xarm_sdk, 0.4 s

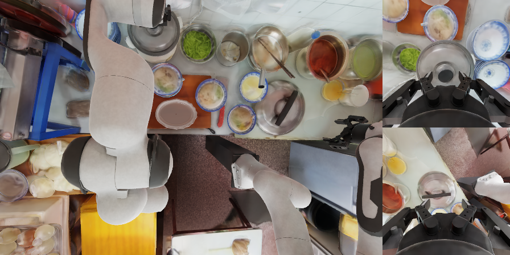R 255 -508 350, -1 0 -100, -82 57 1, 85. L 668 244 246, -3 0 -100, -14 99 1, 72. Camera 318 185 969, -9 -14 -99, 2 -99 14
right.set_servo_cartesian([254.9, -508.2, 350.3, 179.6, -0.3, -125.1])
right.set_gripper_position(849)
left.set_servo_cartesian([667.7, 243.9, 246.2, 179.6, -1.5, -171.8])
left.set_gripper_position(718)

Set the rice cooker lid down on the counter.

right.set_servo_cartesian([254.9, -508.2, 350.3, 179.6, -0.3, -125.0])
left.set_servo_cartesian([674.5, 245.4, 235.2, 179.7, 0.0, -172.0])
left.set_gripper_position(720)
